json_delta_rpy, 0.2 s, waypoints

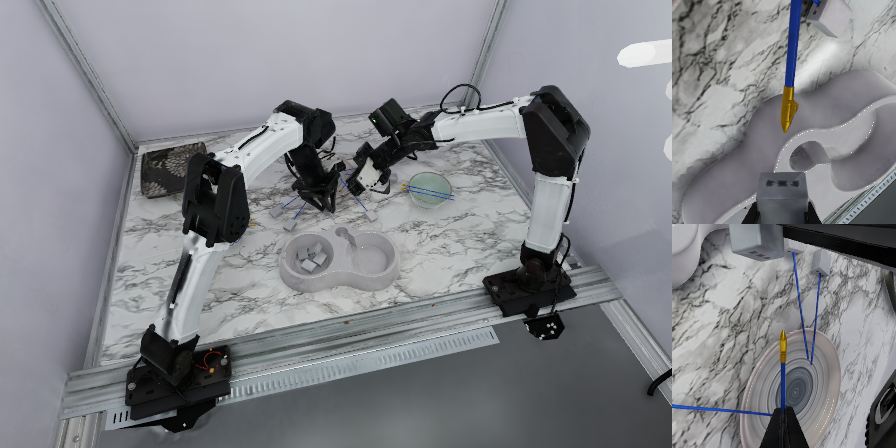R 346 -61 108, 22 65 -73, 56 52 64, 1. L 272 20 105, -29 -26 -92, -60 -69 39, 23. Camera -263 151 768, 58 -16 -80, -27 -96 0

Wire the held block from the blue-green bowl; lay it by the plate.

{"right": {"position": {"x": -11.7, "y": 12.5, "z": -8.1}, "rotation": {"roll": 0.6, "pitch": 0.3, "yaw": 3.1}, "grip": 0.00}, "left": {"position": {"x": 0.5, "y": -1.0, "z": 2.0}, "rotation": {"roll": -0.4, "pitch": -0.2, "yaw": -0.1}, "grip": 0.10}}
